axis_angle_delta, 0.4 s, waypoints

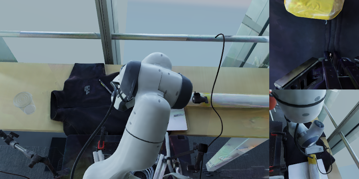R 537 26 26, 0 1 -100, -99 -12 0, 13. Camera -124 -38 1263, 52 3 -85, 5 -100 0

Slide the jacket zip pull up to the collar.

position: 0.0 -0.6 0.0; rotation: -0.71 0.10 -0.69 0.7; gripper: 0.0
